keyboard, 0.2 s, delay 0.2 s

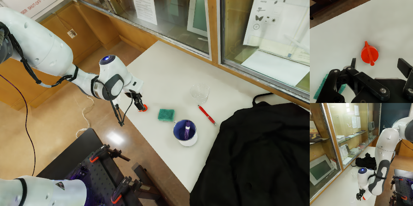R -310 668 498, 1 100 2, -27 -2 96, 88. Camera 703, -27 78 56, 94 33 0

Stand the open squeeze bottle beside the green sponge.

> a2 r27 w5
